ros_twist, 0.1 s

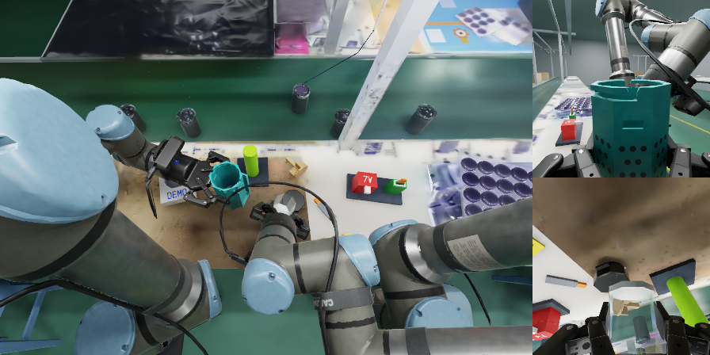R 264 -30 125, 61 -11 -78, 35 93 14, 53. L 295 88 194, -37 -93 1, -93 37 1, 69. Camera 72 7 749, 41 1 -91, 0 -100 -1

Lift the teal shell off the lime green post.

right_twist: {linear: {x: -0.016, y: 0.109, z: -0.206}, angular: {x: -0.40, y: -0.43, z: 0.89}}
right_gripper: {position: 0.013}
left_twist: {linear: {x: -0.003, y: 0.000, z: -0.003}, angular: {x: 0.00, y: 0.00, z: 0.00}}
left_gripper: {position: 0.029}
